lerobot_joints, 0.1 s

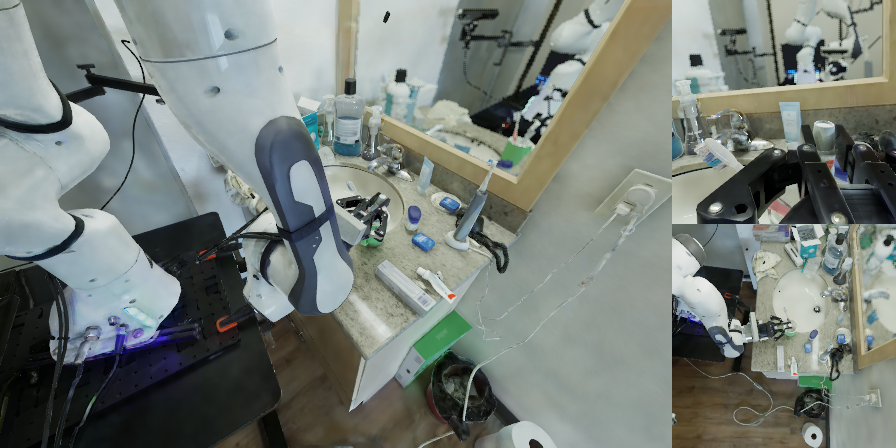R joints -33 24 0 -150 130 89 10, 534 -101 148, 95 29 8, 30 -94 -14, 23. Camera 209 -441 518, 37 61 -70, 86 -50 1
{"j1.pos": -33.3, "j2.pos": 24.4, "j3.pos": -0.2, "j4.pos": -150.2, "j5.pos": 129.7, "j6.pos": 88.6, "j7.pos": 10.0, "grip.pos": 26}

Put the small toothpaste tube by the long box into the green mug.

{"j1.pos": -33.7, "j2.pos": 31.8, "j3.pos": -1.3, "j4.pos": -146.8, "j5.pos": 126.9, "j6.pos": 85.2, "j7.pos": 6.2, "grip.pos": 0}
